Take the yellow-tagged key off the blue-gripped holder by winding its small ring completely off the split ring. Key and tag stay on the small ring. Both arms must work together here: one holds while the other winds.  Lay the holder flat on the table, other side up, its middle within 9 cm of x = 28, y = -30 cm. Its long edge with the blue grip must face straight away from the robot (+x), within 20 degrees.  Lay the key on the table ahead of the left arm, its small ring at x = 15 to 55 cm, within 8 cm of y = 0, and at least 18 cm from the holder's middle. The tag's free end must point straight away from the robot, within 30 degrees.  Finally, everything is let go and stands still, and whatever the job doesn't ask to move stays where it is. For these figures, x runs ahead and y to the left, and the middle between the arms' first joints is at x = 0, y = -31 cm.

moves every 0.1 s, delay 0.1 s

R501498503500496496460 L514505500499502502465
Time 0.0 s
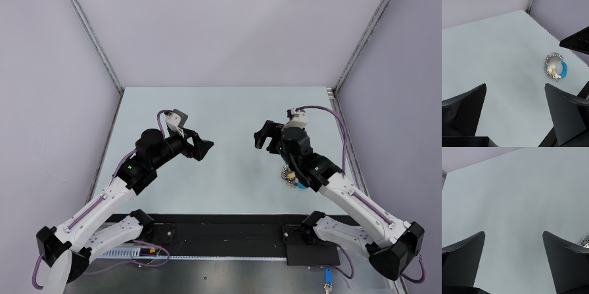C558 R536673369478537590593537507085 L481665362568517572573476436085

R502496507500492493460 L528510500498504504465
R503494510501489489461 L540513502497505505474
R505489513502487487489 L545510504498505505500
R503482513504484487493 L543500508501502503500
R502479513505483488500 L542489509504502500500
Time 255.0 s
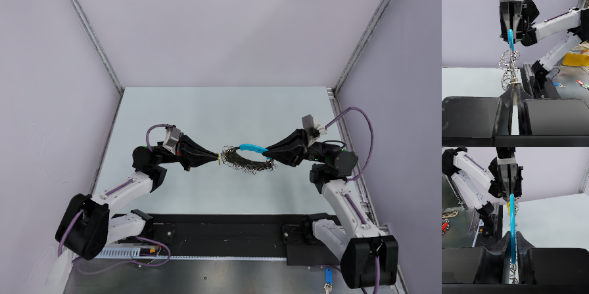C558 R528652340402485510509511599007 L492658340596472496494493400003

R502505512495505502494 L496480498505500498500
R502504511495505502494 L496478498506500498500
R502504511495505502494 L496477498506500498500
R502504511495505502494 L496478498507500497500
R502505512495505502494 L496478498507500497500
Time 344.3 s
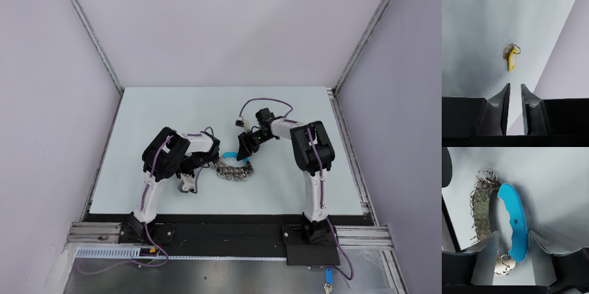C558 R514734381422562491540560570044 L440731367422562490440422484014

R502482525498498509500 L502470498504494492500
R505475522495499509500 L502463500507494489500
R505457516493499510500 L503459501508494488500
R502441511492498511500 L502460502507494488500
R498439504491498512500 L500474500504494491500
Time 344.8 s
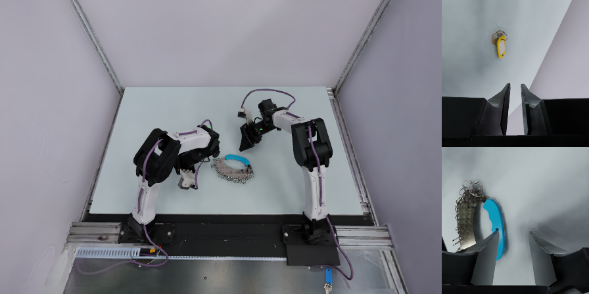C558 R518731393425566496542553574044 L441721367428569492434428479014

R495448497490497512500 L499486500501495494500
R495462488488498511500 L499495499500497497500
R493469486487498512500 L500498499500497497500
R492471489489499512500 L500498501501498497500
R492470492491499513500 L501498501501498497500
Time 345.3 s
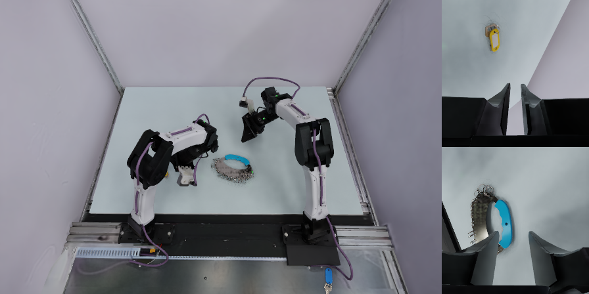C558 R519720395425566495541552574044 L441716367430571491432431476014

R491470494492499513500 L501498501501498498500
R491469495492499513500 L501498501502499498500
R491469496492499513500 L501498501
R491472496492499513500
R491478494492500513500
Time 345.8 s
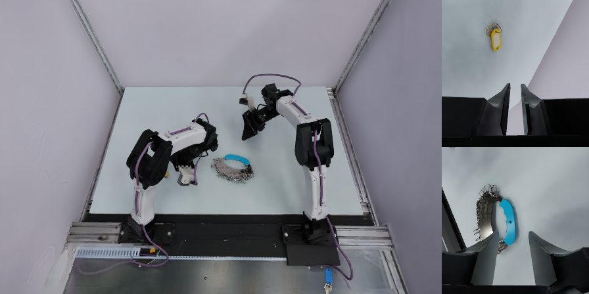C558 R519715395426566494541553574044 L441716367432573490431432475014

R492482493491500513500
R491483493491500513500
R491482493491500513500
R491482493492500513500
R490482494492500513500
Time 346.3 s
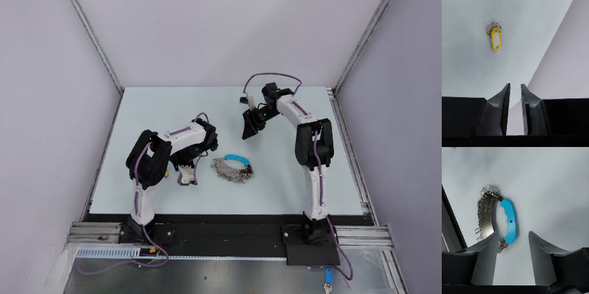C558 R520715395426567494542554574044 L441716367432573491431433474014

R488482495494499513500
R486482495495499513500
R487485494496498512500
R489488494497498510500
R491490496498498508500
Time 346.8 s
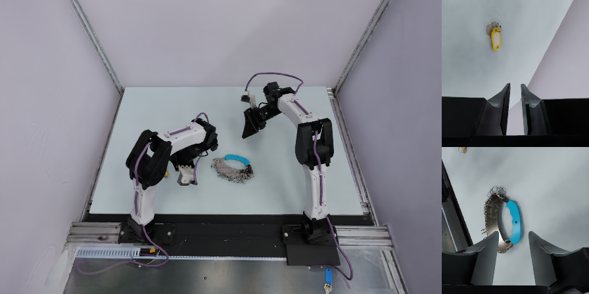C558 R519712395422562492539559571044 L441716367432573491431433474014

R494493497499499506500
R496495499500499504500
R498498499
hold
hold
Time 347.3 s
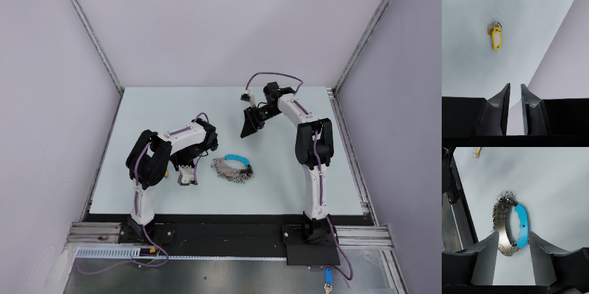C558 R517710394418556489534563570044 L442716367433573491430433474014

hold
hold
hold
hold
hold
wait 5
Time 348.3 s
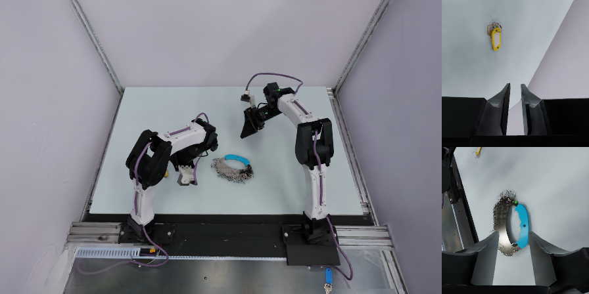C558 R517710394418556489534563569044 L441716367432573491431433474014

hold
R499506495505498492500
R497513489509495485500
R496518484512493479500
R493515482516490477500
R493513485519489477500
R497515489520490476500
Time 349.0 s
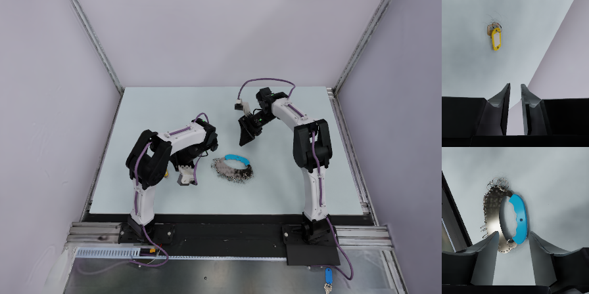C558 R516717387430570487539553575044 L441716367432573491431433474014

R500518492520491475500
R501521495520491475500
R501520497519491476500
R502517501518492479500
R503512504516494482500
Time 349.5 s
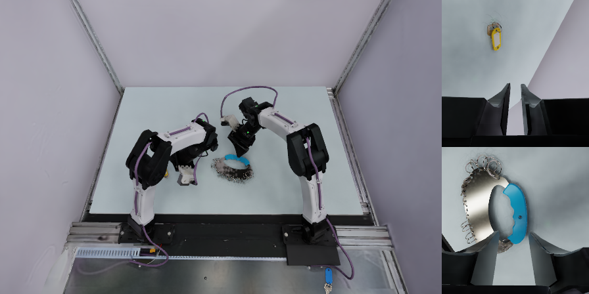C558 R514726380454588492539528587044 L441716367432573491431433474014

R503504507513496488500
R502501508512497490500
R502500507511497491500
R501502505511497491500
R500502503510496491500
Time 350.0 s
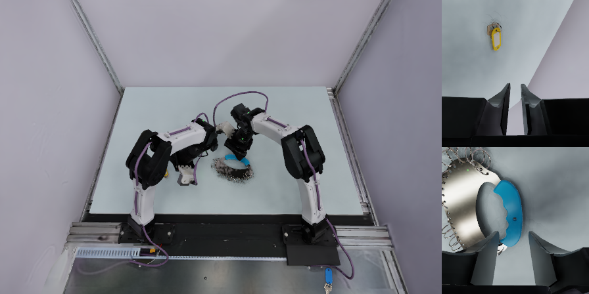C558 R515731380468595499538514591044 L441716367432573491431433474014

R498502502510495491500
R498500504509496492500
R500499505508497494500
R501497506506498496500
R501497505505499497500
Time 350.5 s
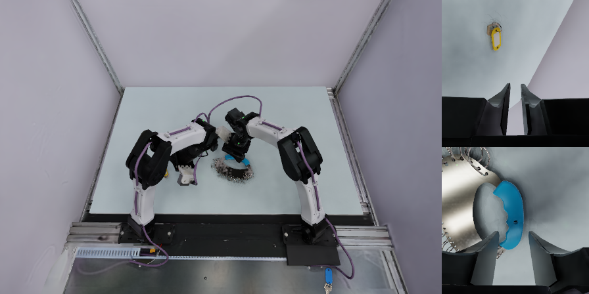C558 R514734379475597504535505594044 L441716367432573491431433474014

R500496505504499498500
R500496504504499499500
R499496504504499499500
R499496503503499499500
R498495502
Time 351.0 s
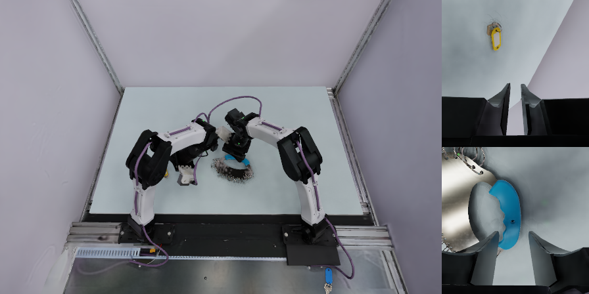C558 R515734380477597506535503594044 L441716367432573491431433474014

R498495501
R499495502
R499495502
R499497502
R499498501
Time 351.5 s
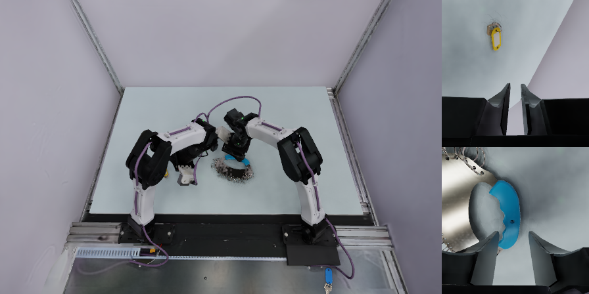C558 R515733380478597507534501594044 L441716367432573491431433474014

hold
hold
hold
hold
hold
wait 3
